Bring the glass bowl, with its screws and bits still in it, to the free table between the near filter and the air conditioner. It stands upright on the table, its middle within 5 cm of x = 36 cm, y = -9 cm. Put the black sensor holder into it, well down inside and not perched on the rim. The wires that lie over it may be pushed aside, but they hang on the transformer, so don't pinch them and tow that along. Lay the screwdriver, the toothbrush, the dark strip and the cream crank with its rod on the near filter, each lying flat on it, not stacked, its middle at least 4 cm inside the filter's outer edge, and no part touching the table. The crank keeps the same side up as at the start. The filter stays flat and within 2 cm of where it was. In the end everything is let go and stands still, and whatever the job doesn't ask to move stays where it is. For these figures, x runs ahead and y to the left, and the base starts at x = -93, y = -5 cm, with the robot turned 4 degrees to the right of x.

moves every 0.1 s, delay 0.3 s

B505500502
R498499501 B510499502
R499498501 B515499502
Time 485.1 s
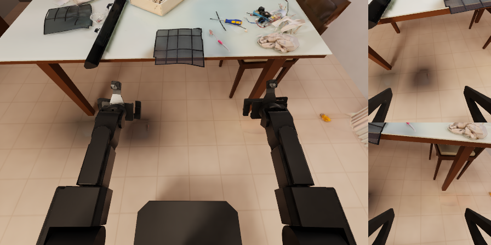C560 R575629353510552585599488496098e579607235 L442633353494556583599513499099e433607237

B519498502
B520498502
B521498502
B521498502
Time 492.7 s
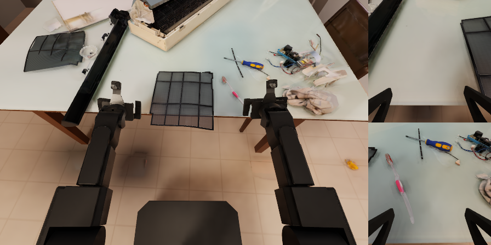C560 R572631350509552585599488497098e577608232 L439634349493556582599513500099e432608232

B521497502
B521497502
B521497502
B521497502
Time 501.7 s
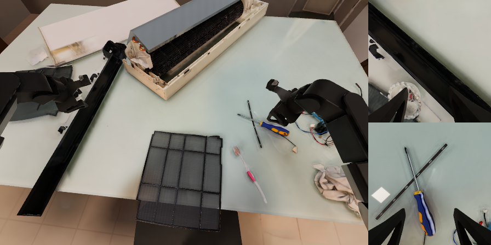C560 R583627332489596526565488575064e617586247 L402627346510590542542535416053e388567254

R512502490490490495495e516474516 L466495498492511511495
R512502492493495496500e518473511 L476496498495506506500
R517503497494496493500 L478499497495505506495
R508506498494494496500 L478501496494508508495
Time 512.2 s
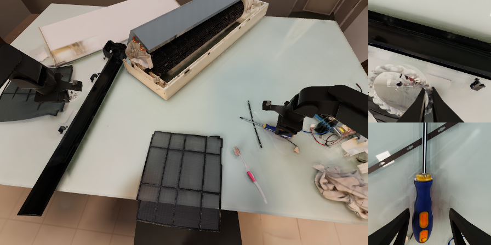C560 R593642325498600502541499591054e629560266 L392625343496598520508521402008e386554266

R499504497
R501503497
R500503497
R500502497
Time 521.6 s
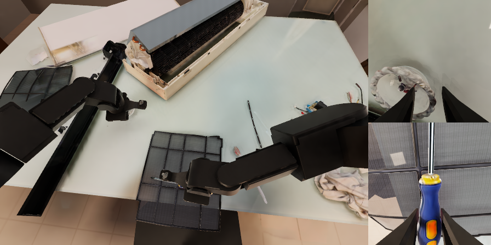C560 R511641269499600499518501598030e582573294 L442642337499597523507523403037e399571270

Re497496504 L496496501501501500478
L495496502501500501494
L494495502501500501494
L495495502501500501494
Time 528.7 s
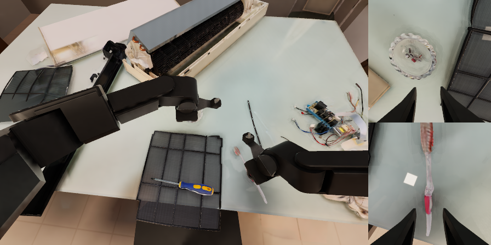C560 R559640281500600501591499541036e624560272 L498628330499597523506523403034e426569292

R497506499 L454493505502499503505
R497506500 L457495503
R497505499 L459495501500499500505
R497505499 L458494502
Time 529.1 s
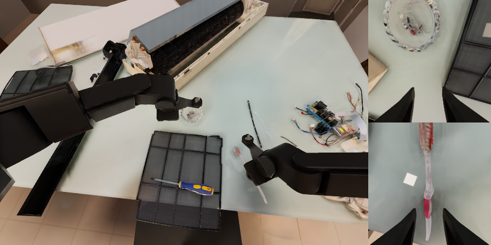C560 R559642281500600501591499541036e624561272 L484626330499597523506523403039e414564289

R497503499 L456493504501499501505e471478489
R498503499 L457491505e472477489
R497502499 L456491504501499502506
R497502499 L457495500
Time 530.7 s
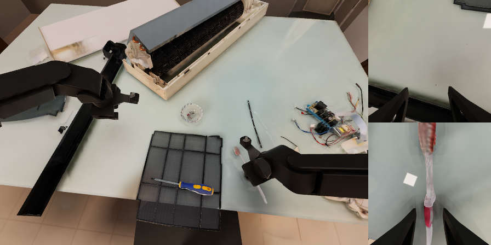C560 R559645281500600501591500541036e623563272 L440622330501598521504521402054e387545274

R500501500 L479495504
L477495505502497502500
L478495505502497502500
L478496503501498502500
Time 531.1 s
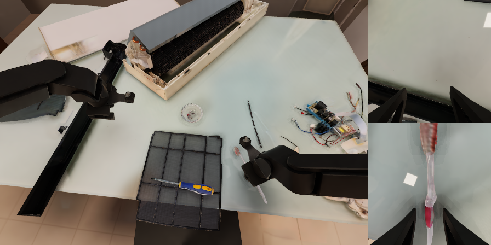C560 R558645281500600501591500541036e623563272 L438622330501598521504521402059e386544273

L481496503
L484496504501497502500
L486497504501497502500
L488497504501498501500
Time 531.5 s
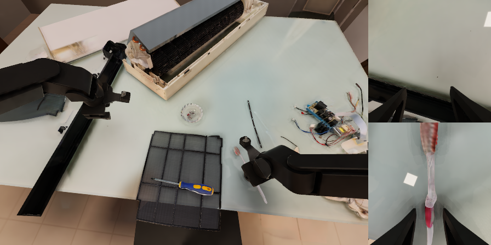C560 R559645281500600501591500541036e623563272 L435622330501598521504521402059e385543272

L489497503
L488496503501498502500
L489497503
L494498502e498502495
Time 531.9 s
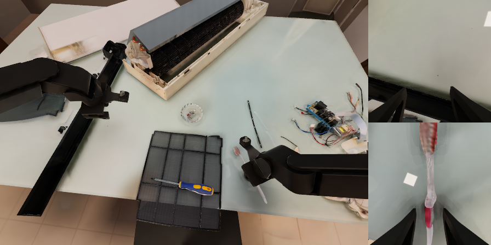C560 R559645281500600501591500541036e623563272 L434622330501598521505521402059e384543271

L497499501e499503496
L500502498
L500505495
L500503497
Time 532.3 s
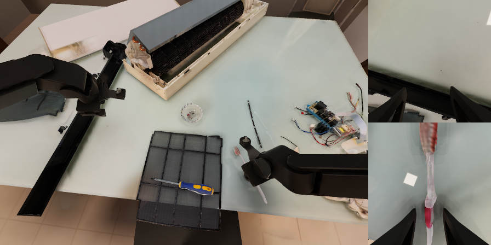C560 R559645281500600501591500541036e623563272 L432619333499597523506523403059e384542271

L500502498
hold
hold
hold
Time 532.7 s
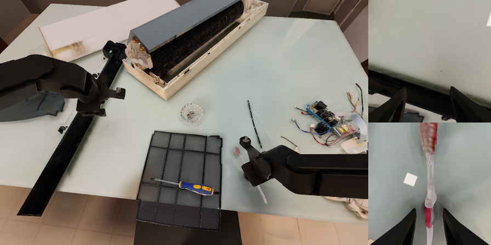C560 R559645281500600501591500541036e623563272 L431620332499597523506523403059e384543270

hold
hold
R500500500500500500464
R500500500500500500464
R500500500500500500478
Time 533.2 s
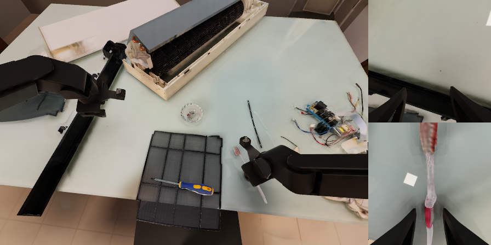C560 R559645281500600501591500541036e623563272 L431620331499597522506522403059e384543270

R500500500500500500490
R500500500500500500490
R500500500500500500490
R498486500
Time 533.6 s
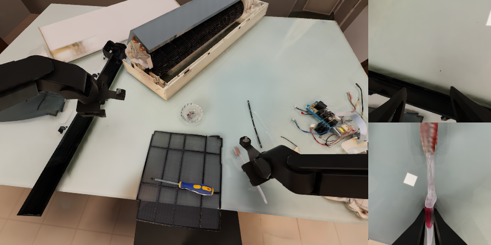C560 R559645281500600501591500541011e623562272 L431620331499598522506522403059e384543270

R496472500
R482463503501490502490
R473460510503482502490
R468466512504481502490
R462473507503481502490
R464480504502481501490
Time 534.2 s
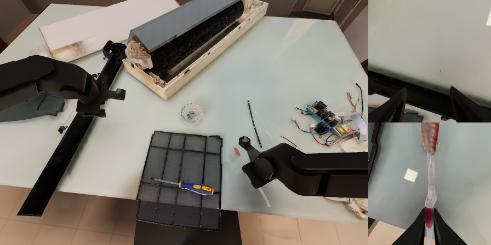C560 R555636279502600498587500549011e620561276 L431620331499598522506522403059e384543270

R464483507502481501490e471494529
R465487508503482501490
R465492508503483501490
R466496509503483499490
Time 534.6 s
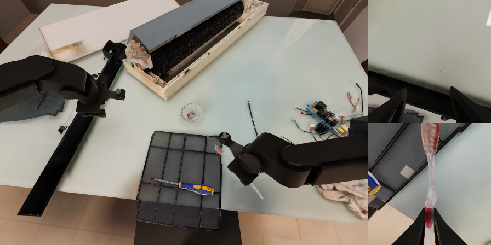C560 R540629280500600498572502569011e610559288 L431620331499598522506522403059e384543270

R467499512503483499490
R467503513503483499490e460488526
R470506512503485499490e460488524
R470508513504484499490
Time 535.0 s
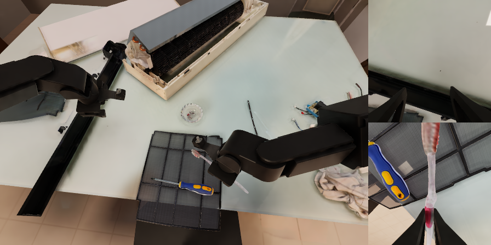C560 R525627279498600497552503585011e596559297 L431620331499598522506522403059e384543270

R472510511503485498490
R485507511503492498490
R488506512503492498490
R489508511502490498490
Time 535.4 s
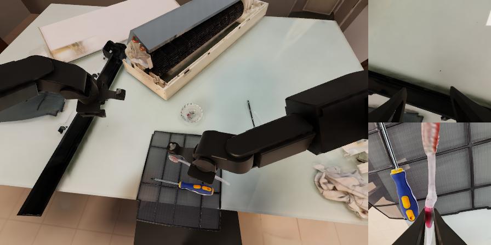C560 R512631280498600497532503595011e583558303 L431620331499598522506522403059e384543270

R488506512503492499490
R493507510503496499490
R499509510503498498490
R500510508503499498490
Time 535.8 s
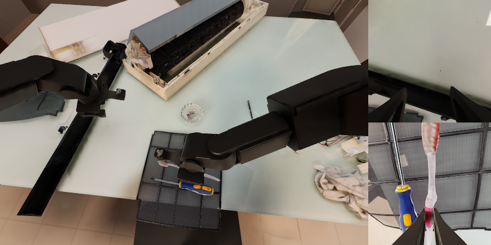C560 R505634280498600497520503598011e575558305 L431620331499598522506522403059e384543270

R499506505e498504498
R501506504e502505497
R502507502
R502508501
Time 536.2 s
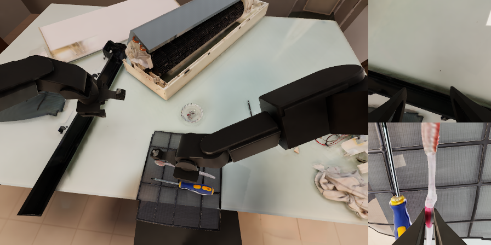C560 R504637283499600500519500598011e572559305 L431620331499598522506522403059e384543270

R502505503
R502505503
R502506502
R502505501
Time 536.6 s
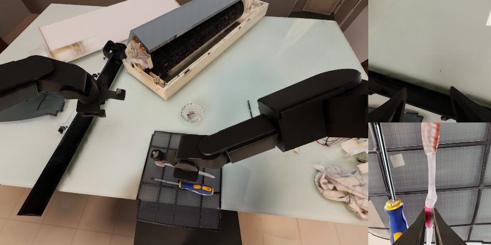C560 R504640283499600500519500598011e572560304 L431620331499598522506522403059e384543270

R502503501
R501501501
hold
Re503503498
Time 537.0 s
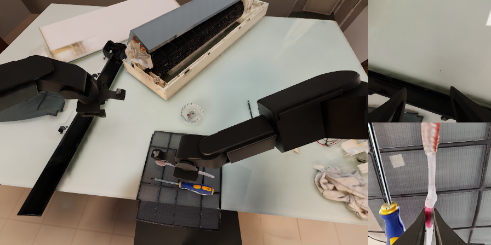C560 R504641283499600500520500598011e572561304 L431620331499598522506522403059e384543270

Re503503498
R501501499
R501499502
R501498503
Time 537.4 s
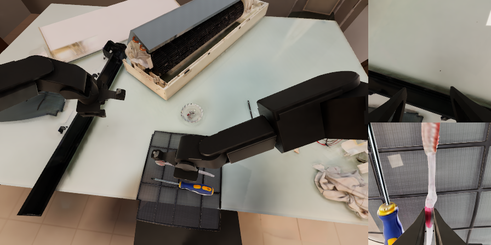C560 R504641283499600501518500598011e572561304 L431620331499598522506522403059e384543270

R501498503
R501499502
R501499502
hold
hold
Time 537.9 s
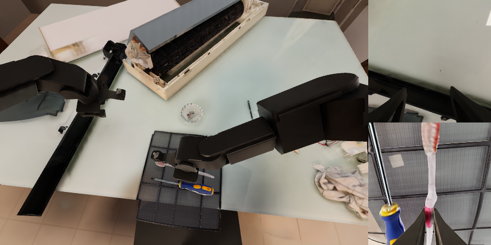C560 R504641283499600500519500598011e572562303 L431620331499598522506522403059e384543270

R501500501500500500514
R500500501500500500514
R500500501500500500512
hold
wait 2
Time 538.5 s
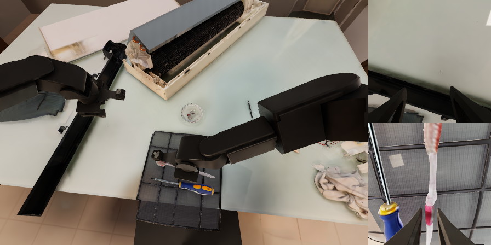C560 R504641283499600500519500598022e573562303 L431620331499598522506522403059e384543270

hold
R502486502
R504473503500502500500
R513467508500508501500
R519466517501514502500
R526475520500514501500
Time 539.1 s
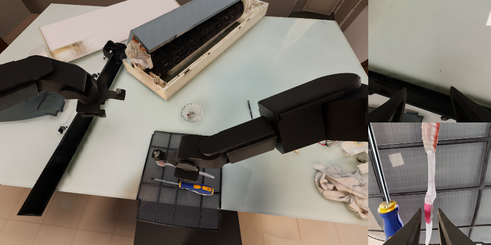C560 R506638283501600499521500598022e576561303 L431620331499598522506522403059e384543270

R526482518500511501500
R525487520501513501505e525481499
R525490520501516501505e524483498
R527492522502515500500
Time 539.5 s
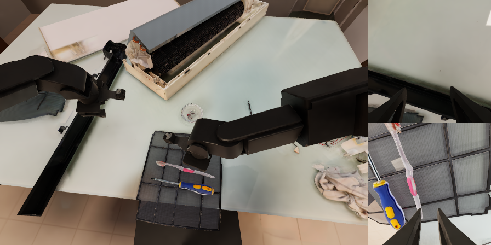C560 R515629291500600500539500592022e586555303 L431620331499598522506522403059e384543270

R528495519500515500500
R529497520500516500500
R528498521500515501500
R529500521500515500500
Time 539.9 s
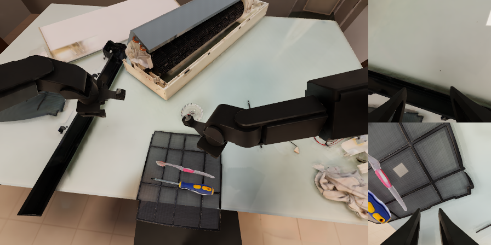C560 R526627299500600500559500580025e596551301 L431620331499598522506522403059e384543270

R531500522500516500500
R529500522500516500500
R531501522500517500500
R530503519499516500505
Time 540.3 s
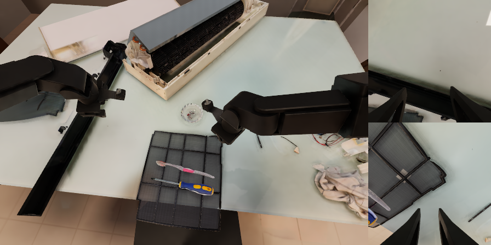C560 R537625308499600501575500566025e606548296 L431620331499598522506522403059e384543270

R531504518499516499505
R531505517499516500500
R530505518499516500500
R532505518498517499500
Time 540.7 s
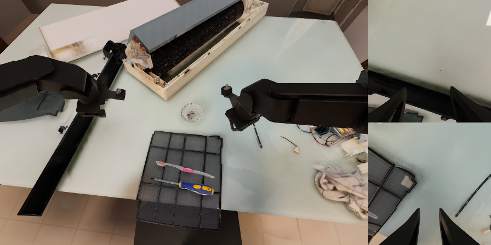C560 R548624318499600502588500548027e613546292 L431620331499598522506522403059e384543270

R531505518498518500500
R529506516499517500500
R528507514499517499500
R523511511499513500505
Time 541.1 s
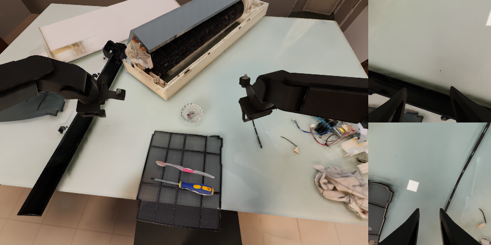C560 R559624327499600502596501526027e617545289 L431620331499598522506522403059e384543270

R518512509499509500505e503510493
R518513505498507500500
R512511502499504500500
R507511500
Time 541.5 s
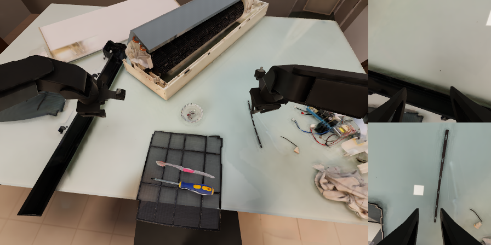C560 R568626333499600502600501508030e619546286 L431620331499598522506522403059e384543270

R503513497
R501515495
R499514495
R498512496
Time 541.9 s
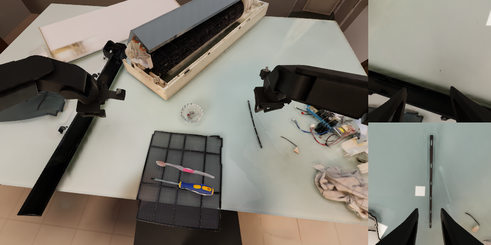C560 R572629336499600503600500505030e620548285 L431620331499598522506522403059e384543270

R496512496
R494513495
R494511496
R494507496
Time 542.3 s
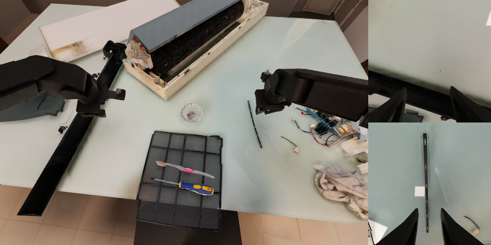C560 R574632336500600503600500504030e619549285 L431620331499598522506522403059e384543270

R495505496
R495505495
R495505495
R495505495
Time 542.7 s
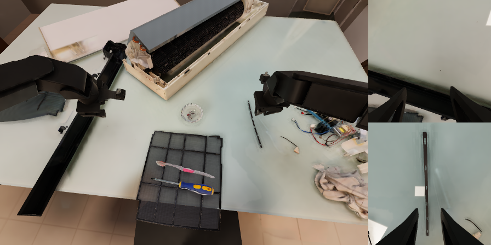C560 R574633335500600502600500504030e619550285 L431620331499598522506522403059e384543270

R495504496
R496502498
R498501499
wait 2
R499509498
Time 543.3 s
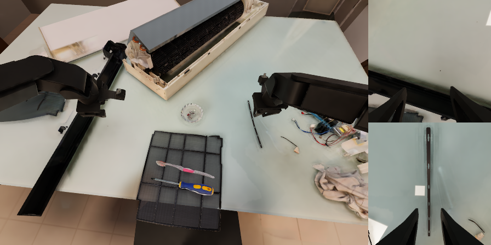C560 R572634335499600501600500504030e618551285 L431620331499598522506522403059e384543270

R499515496
R500518495
R502511497
R502508500
R502507501
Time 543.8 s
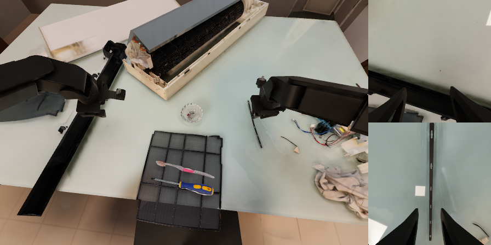C560 R571639333499600501600501505030e617553285 L431620331499598522506522403059e384543270

R501509500
R501509499
R502509500
R502509500
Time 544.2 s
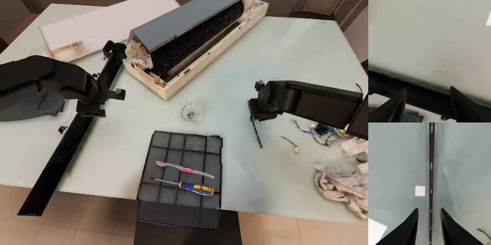C560 R572642333499600501600501505030e616555285 L431620331499598522506522403059e384543270

R502506500
R502503500
R502501501
R502501501
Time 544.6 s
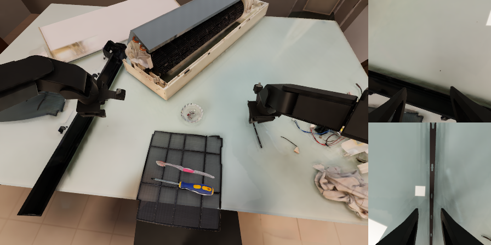C560 R571645333499600501600501505030e616556285 L431620331499598522506522403059e384543270

hold
hold
hold
R501502500
R500504500
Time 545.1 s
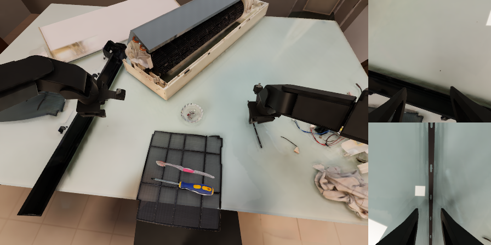C560 R572645333499600501600501504030e615557285 L431620331499598522506522403059e384543270

R501505499
R500506499
R501504499
R501502499
R501502499
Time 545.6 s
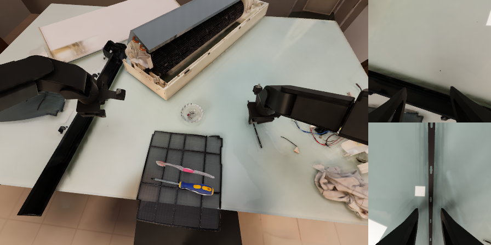C560 R572646333499600502600501505030e615557285 L431620331499598522506522403059e384543270

R501502499
R501502499
R501502499
R501502499
R501502499
R500502499
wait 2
R501502499
R500502499
R501502499499500500470
R501502499499500500470
R499499498500499500483
R500499498
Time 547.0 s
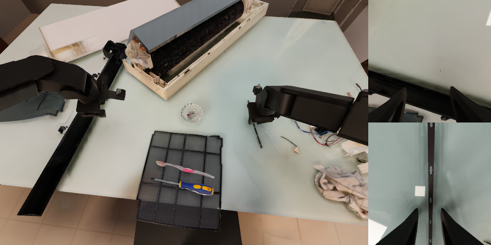C560 R572646334499600502600501504018e615557285 L431620331499598522506522403059e384543270

R499499498
hold
R499486498
R498472497
R486462495501491500497
R481459495502484500497
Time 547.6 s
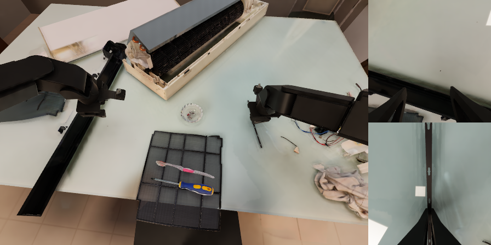C560 R572646333500600500600500503004e615556285 L431620331499598522506522403059e384543270

R474460497504481500497
R473466493504482500497
R474475488502483500497
R473478489502484500497
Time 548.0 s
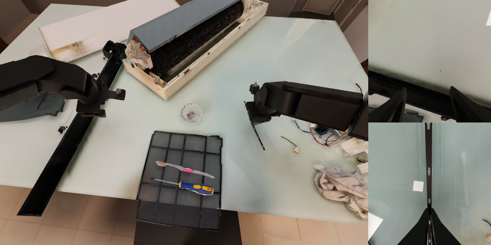C560 R564635328499600499598501519004e617553286 L431620331499598522506522403059e384543270

R472481491503483500497e493495508
R466483491503481501497e489496511
R465488487501482501497
R468490488502482500497
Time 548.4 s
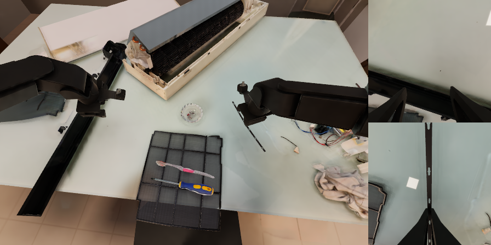C560 R555630322500600499592500540004e615550289 L431620331499598522506522403059e384543270

R468489490503483500497
R469490489502483500497
R468491488502483500497
R469491489503484500497
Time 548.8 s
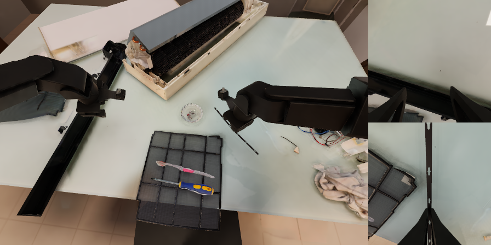C560 R542629315499600498580502559004e609551293 L431620331499598522506522403059e384543270

R469492489502483500497
R469494489502482500497e473491519
R470495491503483500497e472490519
R472496491503483499497
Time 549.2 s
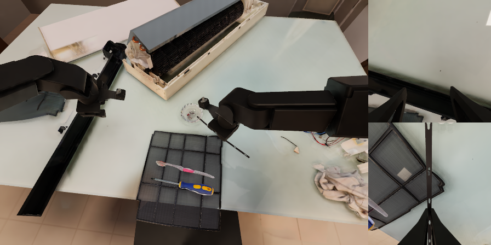C560 R529628308499600497565503576004e600552298 L431620331499598522506522403059e384543270

R472500490503484500497
R472503490503485500497
R474506491502485499497
R476510492502485499497
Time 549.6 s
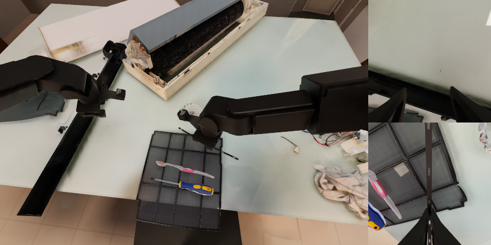C560 R516630301498600498546503589004e589553303 L431620331499598522506522403059e384543270

R487507498502491499497
R491506500502493498497e482494507
R491508499502491498497e481494507
R491506499502491498497
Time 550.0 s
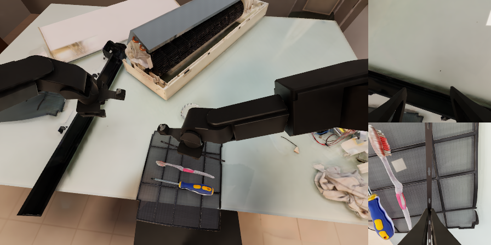C560 R505632296498600498528502596004e578555306 L431620331499598522506522403060e384543270

R494504505503496499497
R501507508
R502509506
R501506505
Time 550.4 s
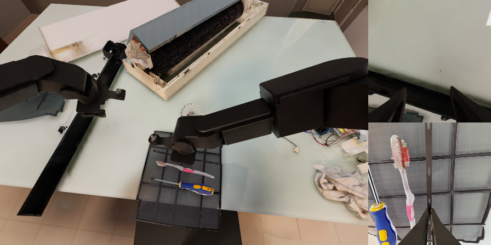C560 R501636293498600498519503598004e572555307 L431620331499598522506522403060e384543270

R501505503
R502507502
R503509500
R503508500
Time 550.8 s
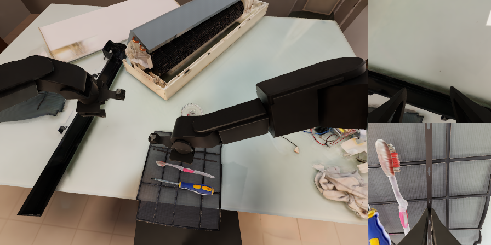C560 R501638295499600500520500598004e570556307 L431620331499598522506522403060e384543270

R503507500
R502504501e503505497
R503502500e504504498
R502501500
